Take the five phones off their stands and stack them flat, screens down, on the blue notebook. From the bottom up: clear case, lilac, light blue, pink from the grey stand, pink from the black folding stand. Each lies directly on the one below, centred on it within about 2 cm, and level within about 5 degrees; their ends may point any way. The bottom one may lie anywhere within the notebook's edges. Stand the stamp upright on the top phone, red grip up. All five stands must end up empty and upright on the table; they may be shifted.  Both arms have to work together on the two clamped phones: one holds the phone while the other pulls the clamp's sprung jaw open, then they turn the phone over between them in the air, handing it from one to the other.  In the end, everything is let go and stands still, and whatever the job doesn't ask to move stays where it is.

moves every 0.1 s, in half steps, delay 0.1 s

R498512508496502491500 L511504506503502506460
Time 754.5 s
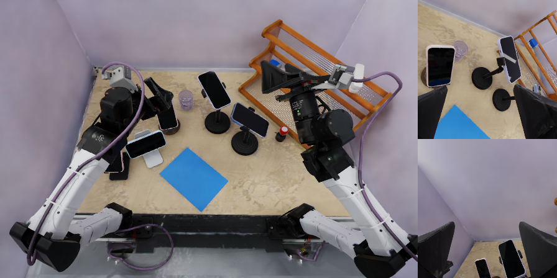C561 R542608372480461590577550539089 L462654381525532592584446496090

R497522514494502481500 L522506510506506510460
R496534520491502470500 L535510515509508516466
R496538525491502463500 L541510520515510519493
R493554530487500449500 L546500528523508524500
R487566532485498440500 L551490532532508529500
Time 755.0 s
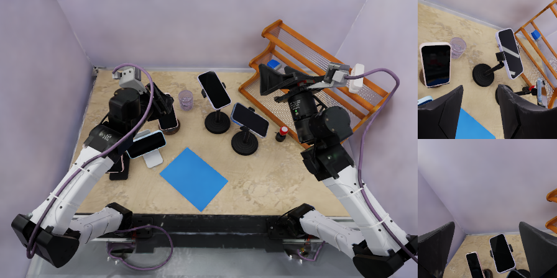C561 R542614375478468592583543535089 L467658381528533590587452491046

R492566527484496437500 L557484529536508531500
R496558523486494438500 L561486526537508529500
R504548518487492440500 L562488520535508528500
R507546517488490443500 L565490515534506525500
R509546512487486445500 L566490509534506525500
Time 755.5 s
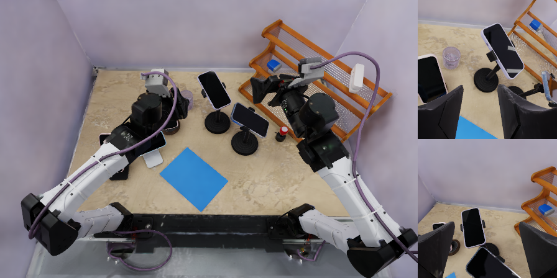C561 R541631382470492595594517531089 L479661383532526591593471476046

R510546510488484446500 L569492503534506525500
R512548507486482447500 L568494496534506525500
R511550504486480447500 L568494492532506524500
R513550500485476448500 L568496484532506524500
R516550500484474450500 L567498482533504523500
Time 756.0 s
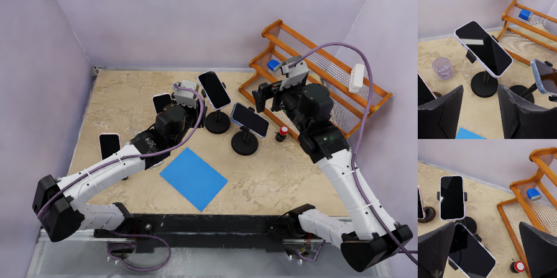C561 R544645384464516592592492537089 L495665381537519591593491464046

R519550494483472452500 L566502475533504523500
R518550492482470454500 L565506469531504522500
R518550485480466457500 L561508463531502522500
R518548480479464459500 L559508459531502522500
R519548474479460463500 L555510453531500522500
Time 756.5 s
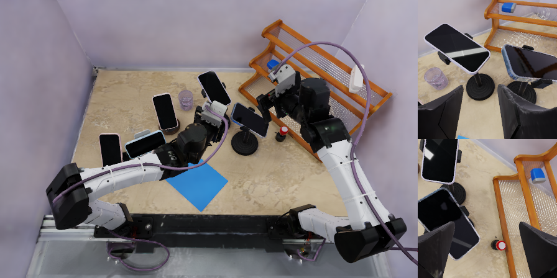C561 R549659383461541582582475552089 L509670373542513590589513456046

R519546469478456465500 L551514448529500522500
R518544462477454471500 L545518443529498522500
R517542457475450475500 L540520440529498522500
R511538454476450482500 L534526437527496522500
R509536450474448488500 L533528436527496522500
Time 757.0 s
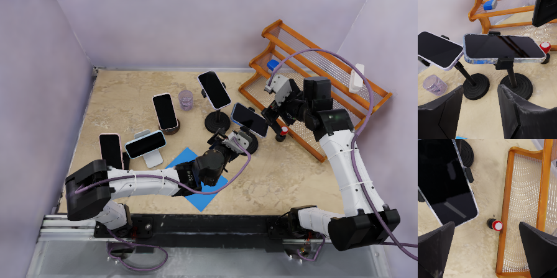C561 R555671378456563564564472572089 L521677361546507588582535454046

R496532461475454496500 L527524455523494517500
R486530472478458499500 L523520474517490514500
R474526486480466503500 L516508504512486507500
R468524492484472505500 L513500518508486502500
R471512498490478506500 L516486520507488495500
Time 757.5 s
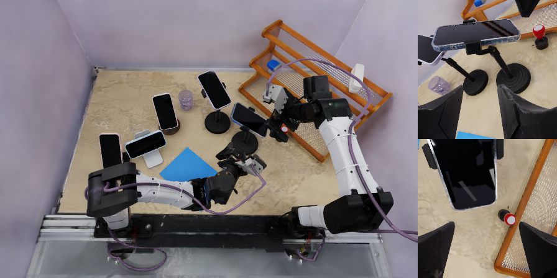C561 R556681373449576541546484587089 L526687354545506589575552459046

R473500499494482506500 L516472520506490489500
R477488501501486507500 L512468516504492489500
R477480501502488508500 L507470513504494489500
R481478501504490509500 L506470510503494490500
R481478501502492508500 L505472507503494490500
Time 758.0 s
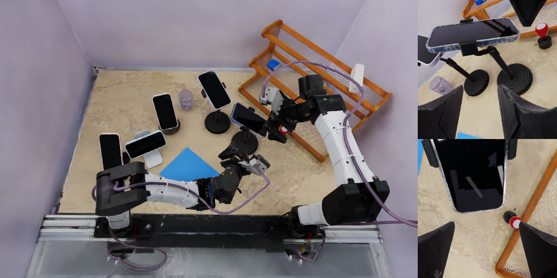C561 R555685373448578534542488590089 L528688355543505590575553461046

R483480502502492508500 L505474507503494490500
R483480502502492508500 L507474508503496490500
R486482501503494506500 L506478506502496492500
R489490499502496505500 L504486505
R495496497 L501496503
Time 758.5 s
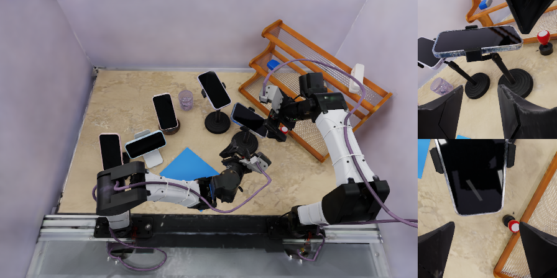C561 R553682373445576534540488591089 L529684356541502591578551463046

hold
L499504502
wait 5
R494504499499498497500 L501496510501498498500
R483508498496494498500 L502488522500494496500
R478518499495492497500 L508488536500492496500
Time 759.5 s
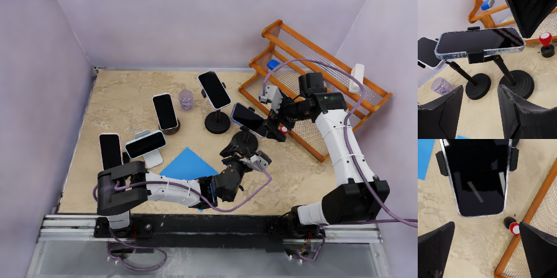C561 R552682373443575533538489592089 L529684357540502592579550465046

R477526504490492497500 L512488541501490494500
R486526504490496497500 L511496534501492498500
R489526508490496497500 L511504526
R488522505493496496500 L509502521500496500500
R486520504493496496500 L509498521501496498500
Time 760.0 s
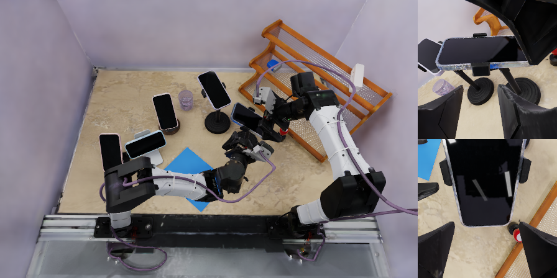C561 R548686373442577527534494594089 L530683364535500594582549469046

R489518503495496497500 L507496517
R493518505495498497500 L508500515501496498500
R493518505495498497500 L508498515
R492516507495498497500 L508496514
R492514507 L507496513
